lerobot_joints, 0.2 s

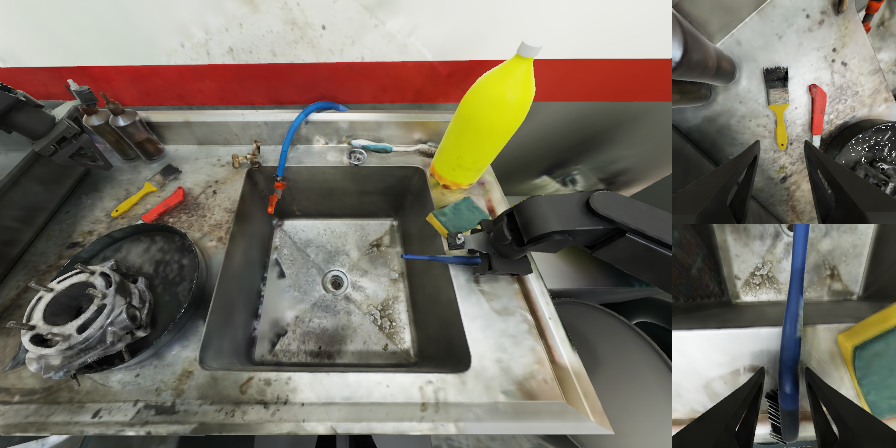R joints -27 59 52 -109 -48 44 74, 395 -274 307, 2 5 -100, 100 -6 1, 46. L joints 63 -60 -62 44 76 -57 -73, 586 529 412, 12 -19 -97, -61 -79 8, 51. Torso joints 60. Base. Camera 219 23 768, 50 0 -86, 0 -100 0
{"right_j1.pos": -27.3, "right_j2.pos": 59.0, "right_j3.pos": 51.7, "right_j4.pos": -109.0, "right_j5.pos": -47.9, "right_j6.pos": 44.0, "right_j7.pos": 74.4, "right_grip.pos": 46, "left_j1.pos": 63.4, "left_j2.pos": -59.9, "left_j3.pos": -62.4, "left_j4.pos": 43.7, "left_j5.pos": 76.3, "left_j6.pos": -56.6, "left_j7.pos": -72.6, "left_grip.pos": 51, "t1.pos": 60.0, "forward.pos": 0.0, "left.pos": 0.0, "turn_left.pos": 0.0}

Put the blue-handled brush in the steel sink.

{"right_j1.pos": -27.4, "right_j2.pos": 59.1, "right_j3.pos": 51.8, "right_j4.pos": -109.0, "right_j5.pos": -47.9, "right_j6.pos": 44.0, "right_j7.pos": 74.4, "right_grip.pos": 43, "left_j1.pos": 63.4, "left_j2.pos": -60.2, "left_j3.pos": -62.4, "left_j4.pos": 43.7, "left_j5.pos": 76.3, "left_j6.pos": -56.6, "left_j7.pos": -72.5, "left_grip.pos": 52, "t1.pos": 60.0, "forward.pos": 0.0, "left.pos": 0.0, "turn_left.pos": 0.0}
